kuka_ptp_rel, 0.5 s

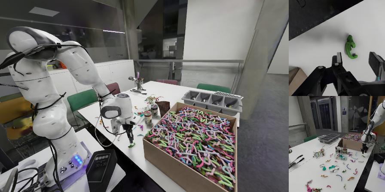R joints -15 0 -16 -163 2 163 -7, 305 -194 73, 0 -1 -100, 43 90 -1, 48. Camera 6 -647 641, 66 63 -41, 66 -74 -7

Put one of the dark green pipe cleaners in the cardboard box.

PTP_REL {A1 -1.14, A2 10.66, A3 5.29, A4 2.17, A5 15.92, A6 7.97, A7 -11.48}
GRIP(47.5)
